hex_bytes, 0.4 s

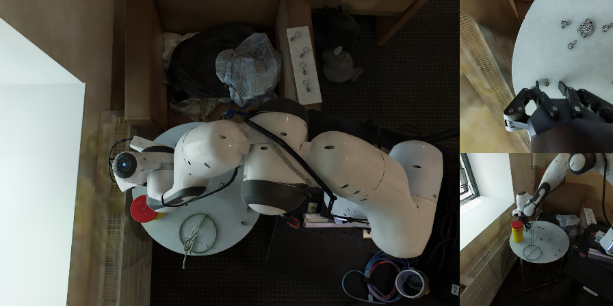R -270 1079 83, 1 100 0, 95 -1 -32, 55. Camera 1011, 0 99 15, 100 0 0

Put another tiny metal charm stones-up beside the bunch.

7FB8028007F97FB805FFF
